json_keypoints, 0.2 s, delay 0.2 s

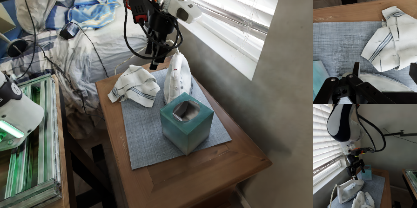R 434 -2 198, -37 16 -91, 22 97 7, 79. Camera 284 -493 546, 19 65 -74, 90 -41 -13
{"arm": {"points": [478.7, -20.2, 308.0, 422.7, -49.5, 194.7, 444.9, 46.4, 201.9]}}

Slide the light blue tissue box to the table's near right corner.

{"arm": {"points": [508.4, -51.9, 297.2, 484.3, -108.3, 183.9, 446.9, -22.1, 188.0]}}
